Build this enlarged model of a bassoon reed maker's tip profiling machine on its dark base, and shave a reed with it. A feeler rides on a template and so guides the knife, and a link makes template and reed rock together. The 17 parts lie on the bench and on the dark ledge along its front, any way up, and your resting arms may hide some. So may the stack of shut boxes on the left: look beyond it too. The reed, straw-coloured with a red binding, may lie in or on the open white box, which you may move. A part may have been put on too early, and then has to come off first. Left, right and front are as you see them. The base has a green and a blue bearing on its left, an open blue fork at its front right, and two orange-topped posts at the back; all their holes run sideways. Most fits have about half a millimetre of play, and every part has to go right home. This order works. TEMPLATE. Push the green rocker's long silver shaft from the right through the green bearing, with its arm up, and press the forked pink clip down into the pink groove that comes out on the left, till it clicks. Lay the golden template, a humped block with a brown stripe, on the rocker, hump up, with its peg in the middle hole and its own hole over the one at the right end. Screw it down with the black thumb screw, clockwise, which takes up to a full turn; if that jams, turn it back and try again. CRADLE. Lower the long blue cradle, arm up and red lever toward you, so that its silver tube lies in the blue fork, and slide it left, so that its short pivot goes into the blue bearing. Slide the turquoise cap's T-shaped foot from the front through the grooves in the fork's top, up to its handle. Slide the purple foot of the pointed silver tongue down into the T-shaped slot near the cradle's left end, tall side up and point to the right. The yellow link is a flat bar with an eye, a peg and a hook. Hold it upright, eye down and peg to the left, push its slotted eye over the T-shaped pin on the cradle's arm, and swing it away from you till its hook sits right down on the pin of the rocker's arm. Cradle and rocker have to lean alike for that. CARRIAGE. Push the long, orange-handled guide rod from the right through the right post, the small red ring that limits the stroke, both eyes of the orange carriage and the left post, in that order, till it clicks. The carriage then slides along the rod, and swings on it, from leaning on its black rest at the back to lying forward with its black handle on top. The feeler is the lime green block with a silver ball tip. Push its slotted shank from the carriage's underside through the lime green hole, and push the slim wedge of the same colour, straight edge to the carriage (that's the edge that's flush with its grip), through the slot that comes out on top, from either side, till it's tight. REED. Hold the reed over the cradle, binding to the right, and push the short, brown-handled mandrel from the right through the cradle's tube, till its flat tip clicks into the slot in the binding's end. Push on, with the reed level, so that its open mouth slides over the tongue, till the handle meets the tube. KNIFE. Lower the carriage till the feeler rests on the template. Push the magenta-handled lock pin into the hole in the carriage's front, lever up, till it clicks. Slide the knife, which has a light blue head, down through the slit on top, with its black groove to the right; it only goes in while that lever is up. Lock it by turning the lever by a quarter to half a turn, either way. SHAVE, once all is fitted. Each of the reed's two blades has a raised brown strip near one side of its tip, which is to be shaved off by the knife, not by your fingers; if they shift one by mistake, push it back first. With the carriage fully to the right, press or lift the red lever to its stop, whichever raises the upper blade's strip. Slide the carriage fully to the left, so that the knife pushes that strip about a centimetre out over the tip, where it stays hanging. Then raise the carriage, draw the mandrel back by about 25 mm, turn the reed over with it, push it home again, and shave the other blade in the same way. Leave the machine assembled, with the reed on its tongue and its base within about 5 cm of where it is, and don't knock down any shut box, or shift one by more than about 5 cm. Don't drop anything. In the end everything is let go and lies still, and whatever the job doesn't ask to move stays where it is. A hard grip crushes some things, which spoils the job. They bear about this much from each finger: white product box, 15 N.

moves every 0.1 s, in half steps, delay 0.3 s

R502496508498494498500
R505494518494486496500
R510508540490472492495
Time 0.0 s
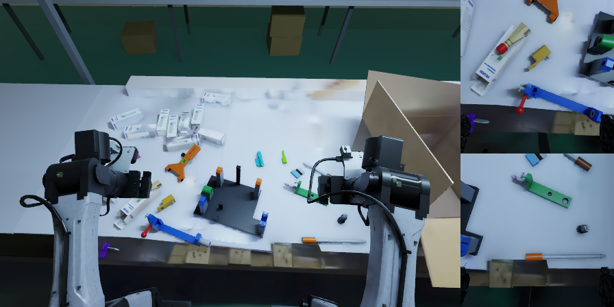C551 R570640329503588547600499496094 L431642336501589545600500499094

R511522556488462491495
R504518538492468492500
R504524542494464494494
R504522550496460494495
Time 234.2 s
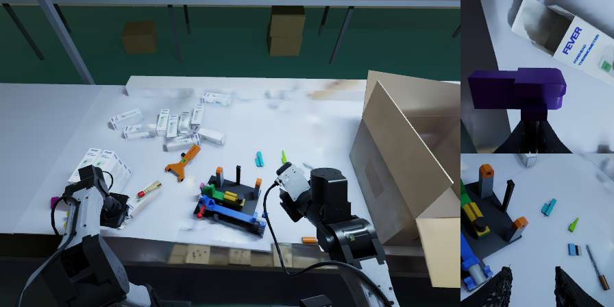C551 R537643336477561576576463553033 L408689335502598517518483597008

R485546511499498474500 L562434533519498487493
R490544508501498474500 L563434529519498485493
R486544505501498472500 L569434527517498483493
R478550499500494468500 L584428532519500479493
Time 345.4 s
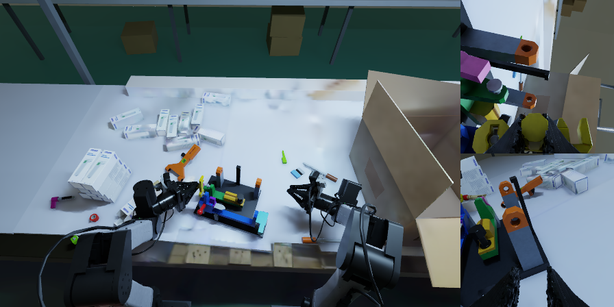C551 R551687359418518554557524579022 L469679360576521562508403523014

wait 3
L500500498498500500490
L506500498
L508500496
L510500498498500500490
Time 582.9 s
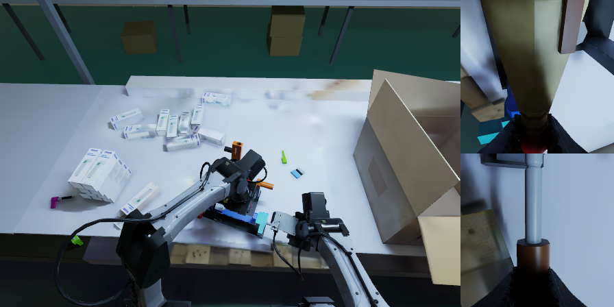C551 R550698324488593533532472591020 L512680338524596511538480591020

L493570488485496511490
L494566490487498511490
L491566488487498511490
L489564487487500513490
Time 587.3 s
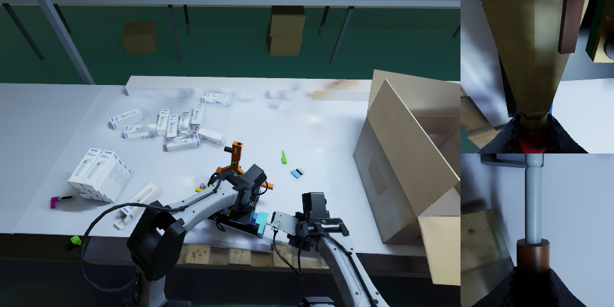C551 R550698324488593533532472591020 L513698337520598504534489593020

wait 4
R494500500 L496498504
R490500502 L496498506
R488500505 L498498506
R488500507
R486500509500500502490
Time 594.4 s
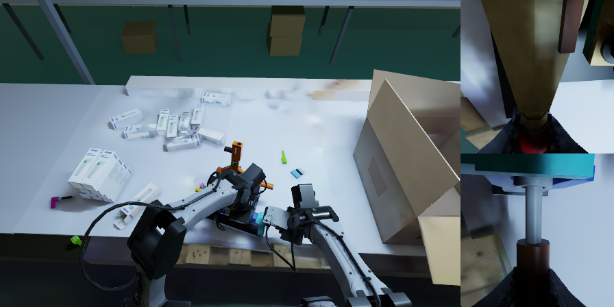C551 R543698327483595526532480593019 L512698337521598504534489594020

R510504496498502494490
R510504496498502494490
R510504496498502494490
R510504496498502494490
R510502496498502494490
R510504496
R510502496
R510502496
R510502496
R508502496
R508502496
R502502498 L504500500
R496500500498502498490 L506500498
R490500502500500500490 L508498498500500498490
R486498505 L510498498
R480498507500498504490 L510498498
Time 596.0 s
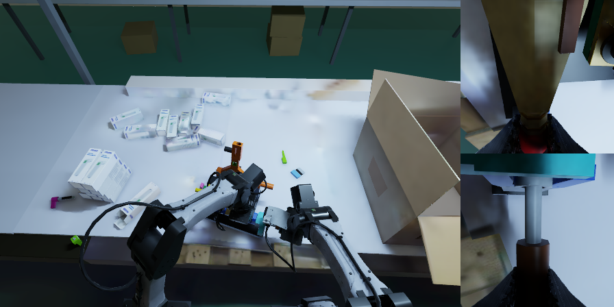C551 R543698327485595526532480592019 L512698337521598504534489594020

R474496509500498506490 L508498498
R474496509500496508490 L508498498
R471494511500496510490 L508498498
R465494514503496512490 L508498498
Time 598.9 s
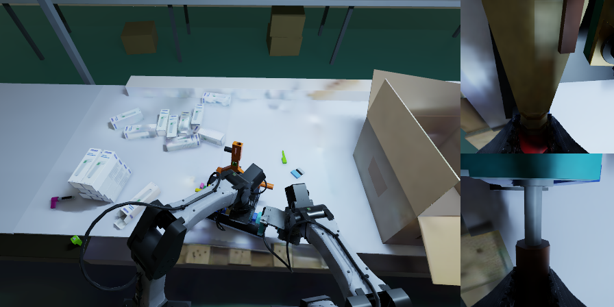C551 R544698326491596525533479592020 L512698337521598504534489594021

R482496507510496508500 L510498498
R480496507504496510500 L510498498498502496500
R480496507503496512500 L510498498
R480496507503496512500 L510498498
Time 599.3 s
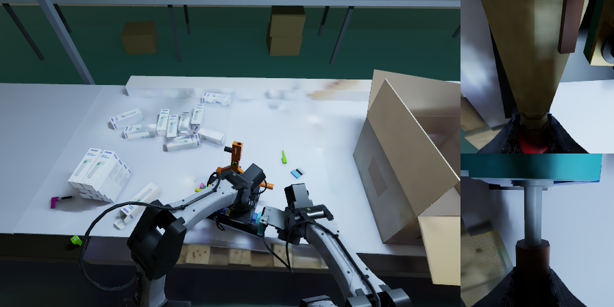C551 R544698327492596526533478592020 L513698337522598504533489594021

R480496507503496512500 L510498498
R480496507503496512500 L510498498
R480496507503496512500 L510498498
R482496507503496512500 L510498498
R482496507503496512500 L510498498
R482496507503496512500 L510498498
R482496507503496512500 L510498498
R482496507503496512500 L510498498
R482496507503496512500 L510498498
R482496507503496512500 L510498498
R482496507503496512500 L510498498
R482496509501496512500 L508500498
R480494509497496512500 L506500498
R478494509498496510500 L506500498498502498500
R479492511502496510500 L504500498
R477492511506496510500 L502502500496500500500
R475492513510494510500
R475492513510494510500 L500502500
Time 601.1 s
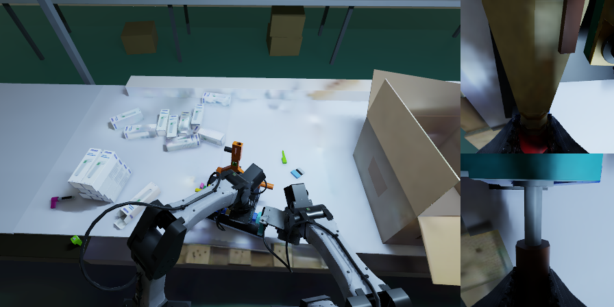C551 R544698327492596526533478592020 L513698337522598504533489594021

R475492513510494510500 L498502500
R475492513510494510500
R475492513510494510500 L500502500
R475492513510494510500
R475492513510494510500
R475492513510494510500
R475492513510494510500
R475492513510494510500
R475492513510494510500
R475492513510494510500
R475492513510494510500
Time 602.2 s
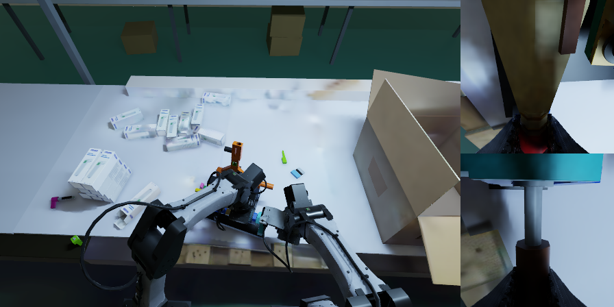C551 R544698327492596526532478592020 L513698337522598503533490594021

R475492513510494510500
R475492513510494510500
R475492513510494510500
R475492513510494510500
R475492513510494510500
R475492513510494510500 L500502500498502502514
R475492513510494510500 L500502500498500502508
R479492511508496510500
R492496504506500506500 L490490500
R496496504 L490488502
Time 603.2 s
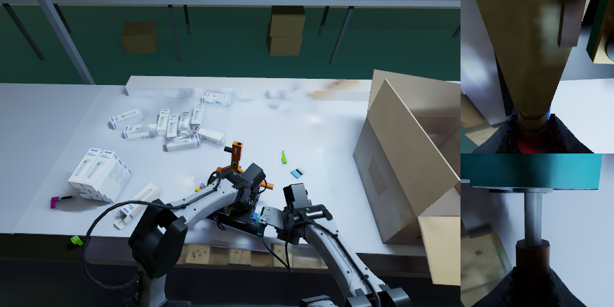C551 R542698327490596527532477592020 L514699337523597501533491594028

R498496502 L490488502
R500496502 L492488504
R500496502 L494490502
R500496502 L494492500
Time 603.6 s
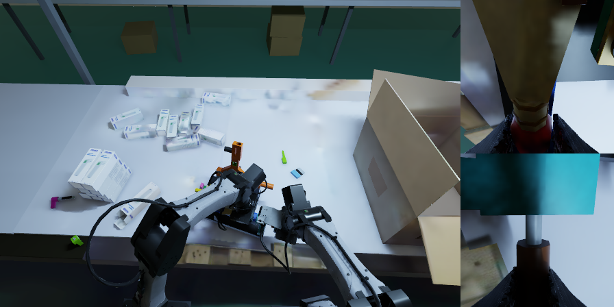C551 R540698328487595529531476592020 L514700337523597500533492594029

R500496502 L494494500
R500496502 L494494500
R500496502 L494494498
R500496502 L494494498
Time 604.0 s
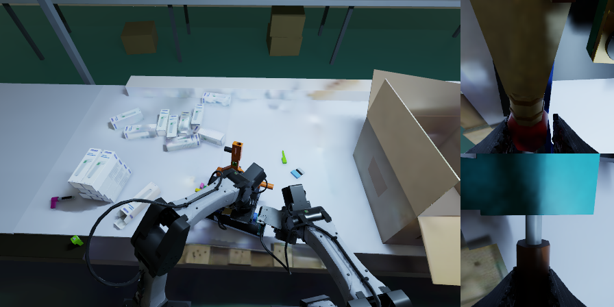C551 R540698328487595529531476592020 L514699338523597501533491594029

R500496502 L494496498
R500496502 L494496498
R500496502 L496496498
L496496498
L498498498
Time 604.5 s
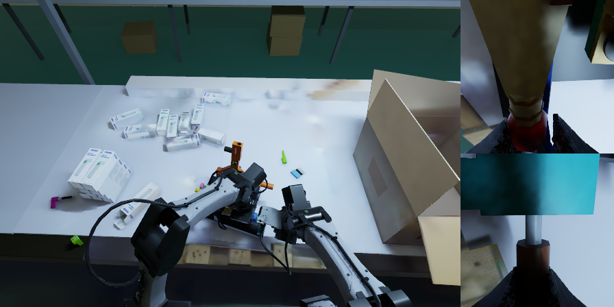C551 R540698328487595529531476592020 L514699338522597501533491594029

hold
hold
R496496504506500498500
R492496504512500495500
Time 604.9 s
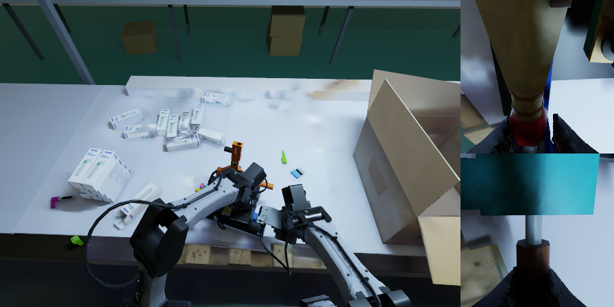C551 R540698328487595529531476592020 L513698338522597502533491594029

R488496507520502491500
R487496511523502487500
R485496515525502487500
R489496519519500489500
R491496520516498491500 L504500504
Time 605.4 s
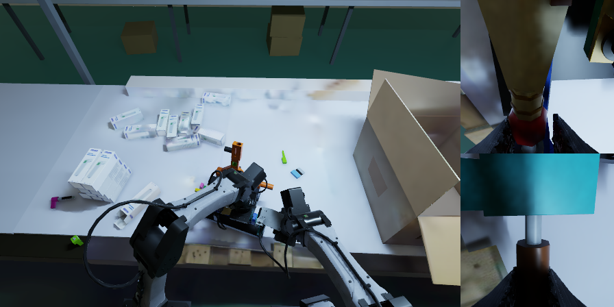C551 R540698327489593534532471590020 L513698337522598501533491594029

R493496520512498493500 L504500504
R491496520512496495500 L504500504
R491496520510496496500 L504500504
R491496520510496496500 L502500504
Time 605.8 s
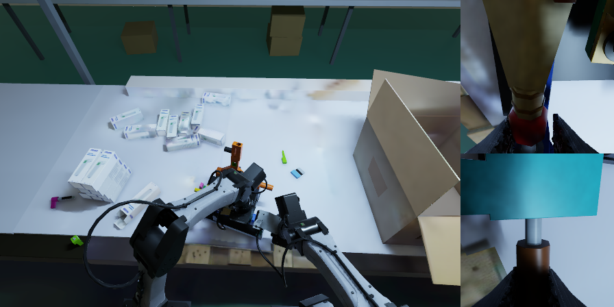C551 R539698327493592539532465588020 L513699337521598501533492594029

R491496520510496496500 L502502502
R491496520510496496500
R491496520510496498500
R493496520510496498500
R491496520510496496500
R491496520510496498500
R491496520510496498500
R491496520508496498500 L500500502502502498500
R493496518506496498500 L498500502
R493496518504496500500 L494500502504502498500
R493496518500496500500 L494500500
R493496518 L492498500506502500500
R491496518496498502500 L490498500506502500500
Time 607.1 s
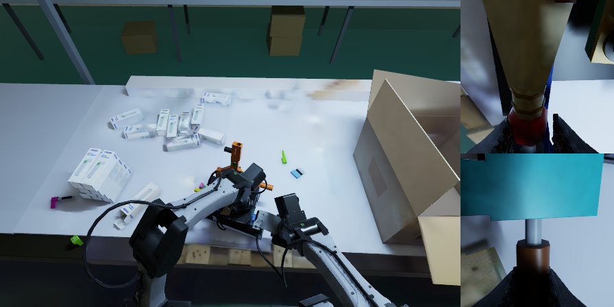C551 R539697327494592539532465588020 L513699337522598501533491594029

R493496518494498502500 L488498501506504502500
R493496518492498502500 L484498501504504504500
R493496516492498502500 L482498501504504504500
R495494516492498502500 L482498501504504504500
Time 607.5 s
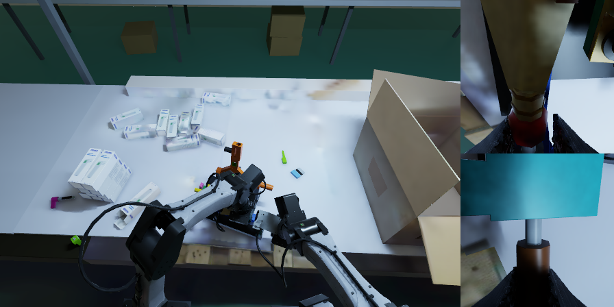C551 R539698327494592539532465588020 L513699337524597504533488594029

R497494514494498502500 L480498501506504504500
R499496514 L478498501504504506500
R499496514 L476500499504504506500
R501496514 L476500501504502506500
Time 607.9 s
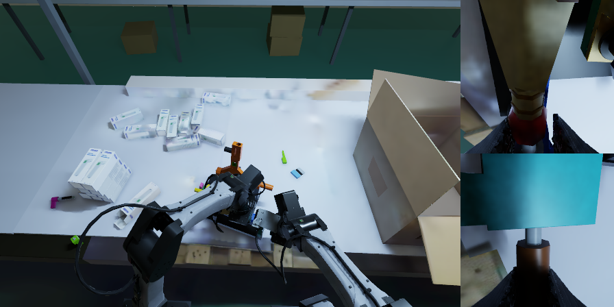C551 R538698327492593536532469589020 L513698337525597506533486593029

R501496514 L476500499502502506500
R501496514 L480500501502502506500
R501496514 L482502501500502506500
R501496514 L482502499500502506500
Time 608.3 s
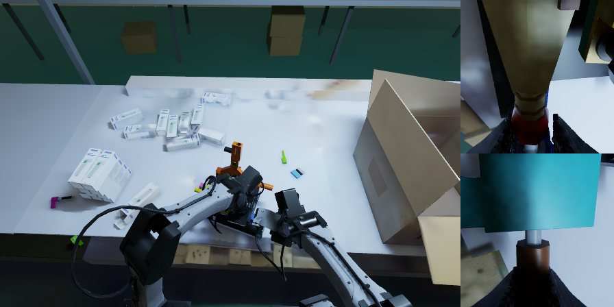C551 R538698327491594533533471590020 L512698337525597508534484593029

R501496514 L482504497498502506500
R501496514 L482502497498502506500
R501496514 L488502497
R501496514 L492500496
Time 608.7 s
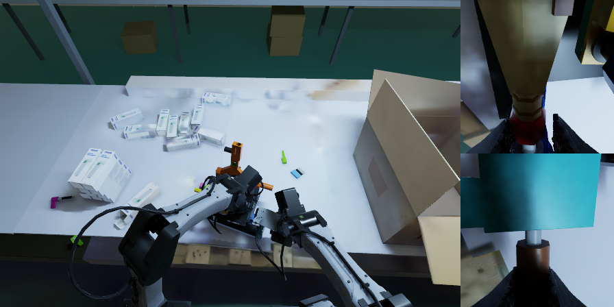C551 R538698327490594533533472590020 L511698338525596509534482592029

R501496514 L492500496
R501496514 L494500496
R501496514 L496500494
R501496514 L498500496
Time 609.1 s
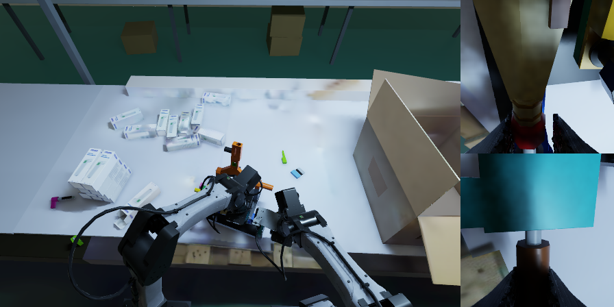C551 R538698327490594533533472590020 L510698338524597509535482592029

R501496514
R501496514
R501496514
R501494514
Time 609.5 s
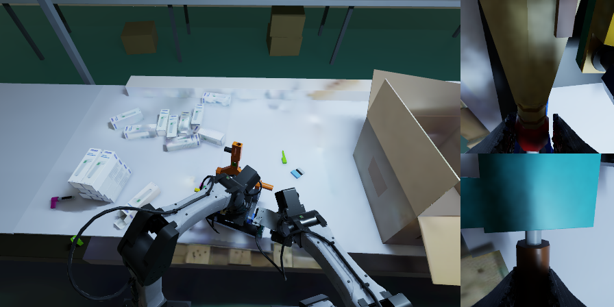C551 R538698327490594533533472590020 L509698338523597509535483592029

R501496514 L502500500500500500495
R501496514 L502500500500500500495
R501496514 L502500500500500500492
R501496512 L502500500500500500492
R501496512 L502500500500500500492
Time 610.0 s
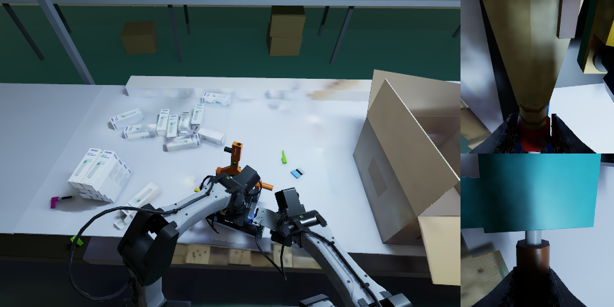C551 R538698327490594533533472590020 L509698338523597509535484592025

R501496512 L502500500500500500495
R501496512 L502500500500500500495
R501496512 L502500500500500500506
R501496512
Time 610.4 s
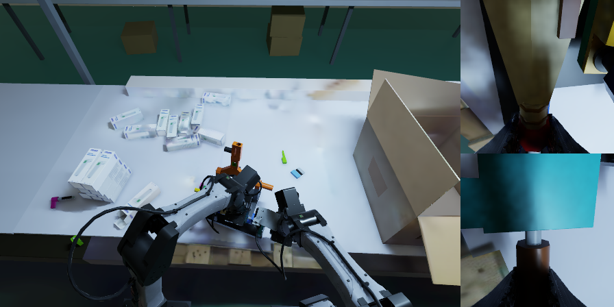C551 R538698327490594532533472590020 L509698338523597509535484592021

R501496512
R501496512
R501496512
R501496512
R501496512
R501494512
R501496512
R501496512
R501494512
R501496512
R501496512
R499494514 L504500500
R499494514 L506500500500500498500
R497494514 L506498500
R497492516506498500500 L508498498
R495492516506498500500 L510498498500502496500
R493492516506498502500 L512498497
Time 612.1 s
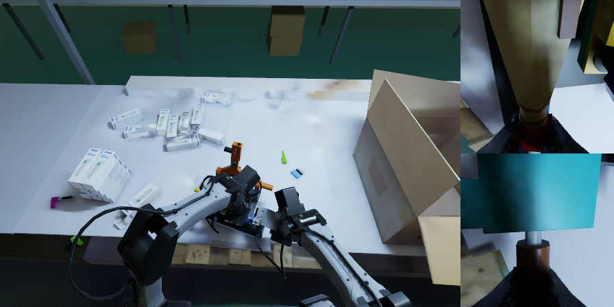C551 R538698327491594532533473590020 L509698338523597509535484592021

R493492516506498502500 L514498495
R491490518508496502500 L516498495498502494500
R491490518508496502500 L518498493498502494500
R491490518508496502500 L520496493498502494500
R491490518508496502500 L520496493498502494500
R491490518506496502500 L520496493498502494500
R491490518506498502500 L520496493498502494500
R491490518508498502500 L520496493498502494500
R491490518508498502500 L518496495500502494500
R491490518508498502500 L518496495500502494500
R491490518508498502500 L516498495498504494500
R491490518508498502500 L516498497498504494500
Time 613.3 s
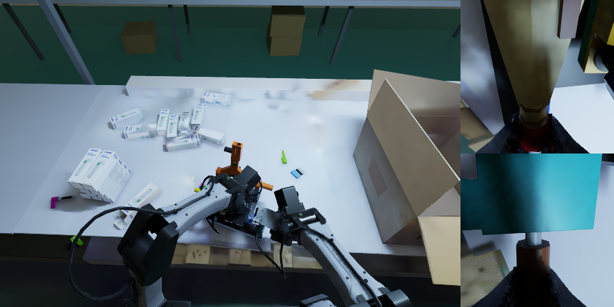C551 R538698327491595531533473591020 L509698337522597509535484592021

R491490518508498502500 L514498497498502494500
R491490518508498502500 L512498497498502494500
R493490518508498502500 L510498496498502494500
R493490518508498502500 L510498496
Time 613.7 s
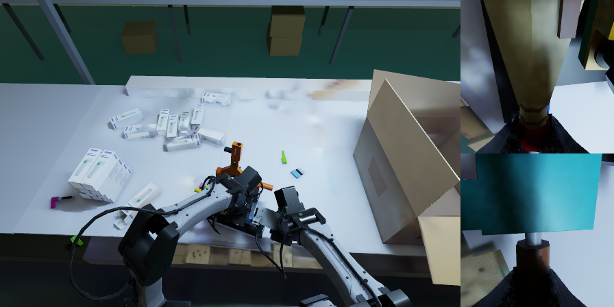C551 R538698327491595531532473591020 L510698337522597509535483592021

R491490518508498502500 L510498496
R491490516508498502500 L508498496
R493490518508498502500 L508498498
R493490516508498502500 L508498498
R491490516508498502500 L508498498
R491490518508498502500 L508498496
R493490518508498502500 L508498498
R493490518508498502500 L508498498
R491490518508496504500 L510498496
R491490518508496504500 L510498496
R491490518508496502500 L510498496
R491490518508496502500 L510498496
R491490518508496504500 L510498496
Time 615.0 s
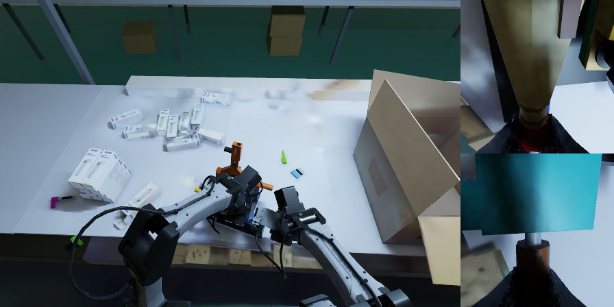C551 R538698327491595531532473591020 L510698337523597508535484592021

R491490518508496502500 L510498498
R491490518508496502500 L510498496
R491490518508498502500 L510498496
R491490518508496504500 L510498496
R491490518508496504500 L510498498
R491490518508496502500 L510498496
R491490518508496502500 L510498496
R491490518508498504500 L510498496
R491490518508496504500 L510498496
R495492516506498500500 L506498498
R499494514504498498500 L504500498500500500500
R499494514 L504500498
R499494514 L504500498
R499492516506498498500 L504500500
R499492514506498498500 L504500500
R499492514506498498500 L504500498
R499492516506498498500 L504500500
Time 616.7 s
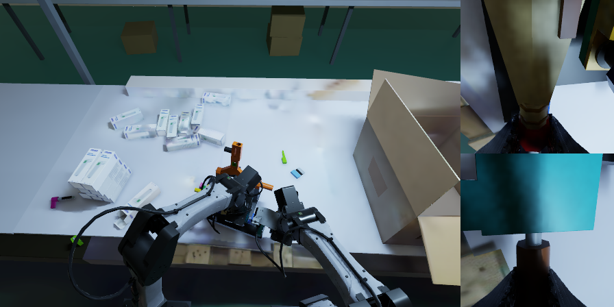C551 R538698327491595530532474591020 L510698337523597508535484592021

R499492516506498498500 L504500498
R499492514506498498500 L504500498
R499494514508498500500 L504500498
R499494514508498500500 L504500498
R499492514508498500500 L504500498
R499494514508498500500 L504500500
R499494514508498500500 L504500498
R499494514508498500500 L504500498500502500514
R499494514508498500500 L504500498500502500509
R499494514508498500500 L496502502
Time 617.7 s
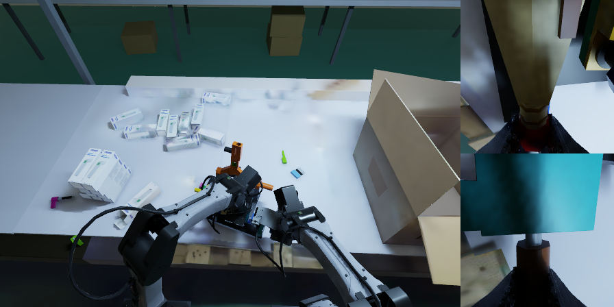C551 R538698327491595530532475591020 L510698337523597508535484592021

R499494514508498500500 L479508513506496510500
R499494514506498500500 L477508511505496512500
R499494514506498500500 L479508511505496512500
R499494514506498500500 L479508511504496510500
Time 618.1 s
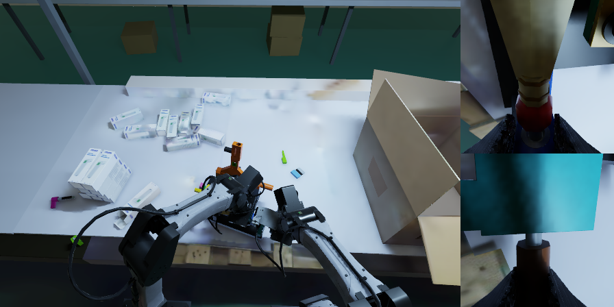C551 R538698327491595530532475591020 L514697335528596505536484592030

R499494514506498500500 L477508511504496510500
R499494514506498500500 L475508513502496510500
R499494514506498500500 L473506513502496508500
R499494514506500500500 L473506513500496508500
R499494514506500500500 L471506515500496506500
R499494514506500500500 L471506515500496506500
R499494514506500500500 L473506513500496506500
R499494514506500500500 L478506507500498506500
R499494514506500500500 L480506505500498506500
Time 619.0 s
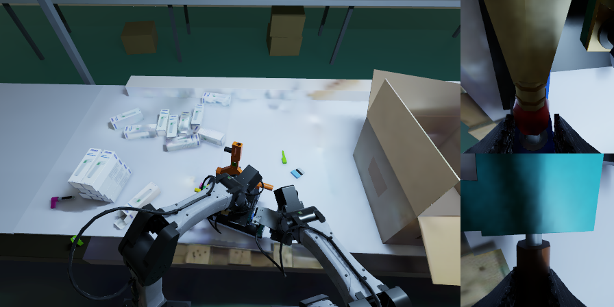C551 R538698327491595530532475591020 L513697336528596506536484592030

R499494514506500500500 L480506505500498506500
R499494514506500500500 L480506505498498506500
R499494514506500500500 L482506505498498506500
R499494514506500500500 L484506501498498506500
R499494514506500500500 L490506498
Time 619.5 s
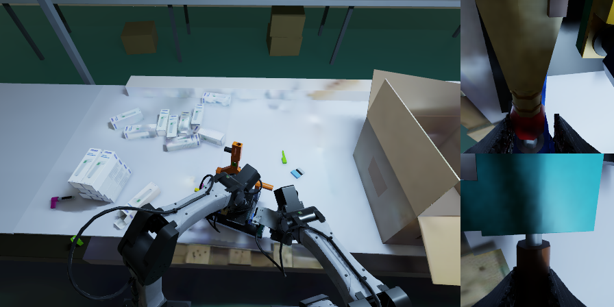C551 R538698327491595530532475591020 L512697337528596506535484592030

R499494514506500500500 L494504498
R499494514506500500500 L496504498
R499494514506500500500 L498504498
R499494514506500500500
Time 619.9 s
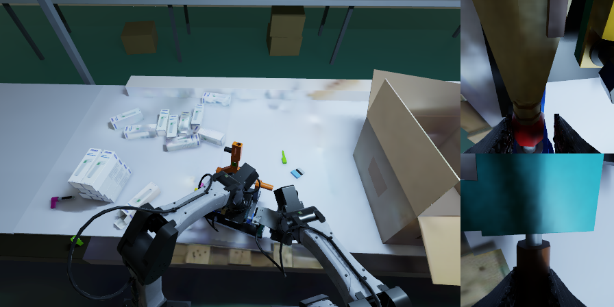C551 R538698327491595530532475591020 L510697338527596506535484592030

R499494514506500500500
R499494514506500500500
R499494514506500500500 L498492498
R499494514506500500500 L496484498
R499494514506500500500 L492470496
R499494514506500500500 L492456498
R499494514506500500500 L488436499
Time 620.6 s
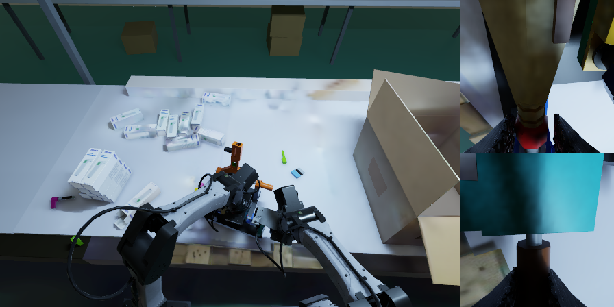C551 R538698327491595530532474591020 L509697337525597506535485592030

R499494514506500500500 L484418497
R499494514506500500500 L472394503506500496500
R499494514506500500500 L460376508508502496500
R499494514506500500500 L443388519512504497500
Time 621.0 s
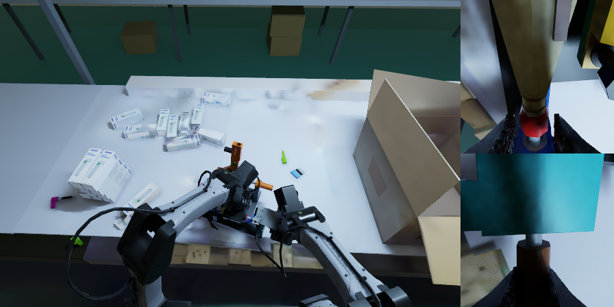C551 R538698327491595530532474591020 L508694337523597504535487593030

R499494514506500500500 L429412525514506499500
R499494514506500500500 L421440526512508501500
R499494514506500500500 L443458517510508502500
R499494514506500500500 L447456521514510501500
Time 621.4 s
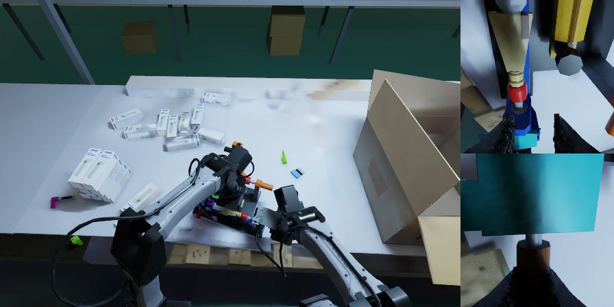C551 R538698327491595530531474591020 L503680342525597508534483592030

R499494514506500500500 L443450525518510499500
R499494514506500500500 L430444533522510499500
R499494514506500500500 L443446527520508499500
R499494514506500500500 L445448523520510501500
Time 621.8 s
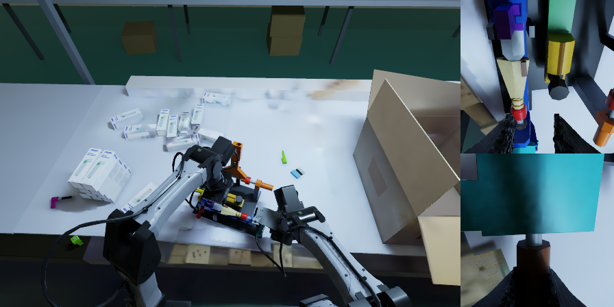C551 R538698327491595530531474591020 L492677347522597509537483592030

R499494514506500500500 L441450523522510503500
R499494514506500500500 L429450525522510503500
R499494514506500500500 L439454521520506501500
R499494514506500500500 L441454517520508503506
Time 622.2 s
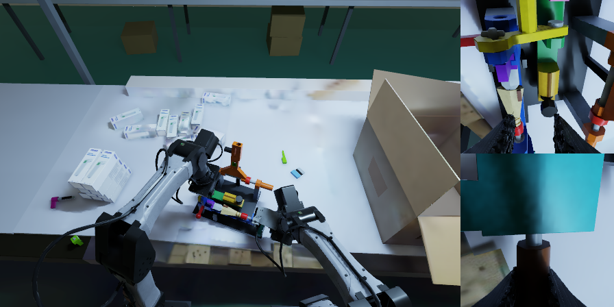C551 R538698327491595530531474591020 L482674352521597514539479590030

R499494514506500500500 L439454515522510505506
R499494512506500500500 L425452518522512507500
R499494514506500500500 L439456515520508507500
R499494514506500500500 L438460511518510509500
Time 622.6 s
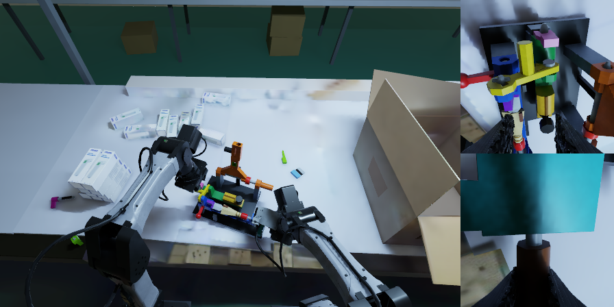C551 R538698327491595530531474591020 L471671356519596519540475588033

R499494514506500500500 L436462511518510509500
R499494514506500500500 L423458514521510511500
R499494514506500500500 L436458511520508509500
R499494514506500500500 L438460507518510509500
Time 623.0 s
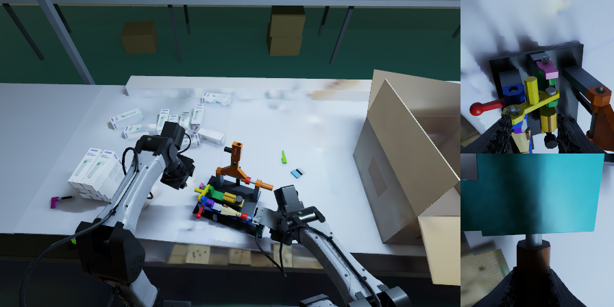C551 R538698327491595530531474591020 L460670358515596522544473586035

R499494514506500500500 L434462505517510511500
R499494514506500500500 L420464506517510513500
R499494514506500500500 L438464505517508511500
R499494514506500500500 L440466503515510511506
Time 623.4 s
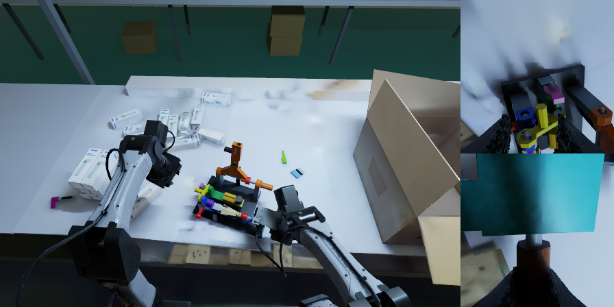C551 R538698327491595530531474591020 L448669360511596525546473584035

R499494514506500500500 L434466499513510511506
R499494514506500500500 L420468498513510513500
R499494514506500500500 L436470499513508511500
R499494514506500500500 L440478497509510512500
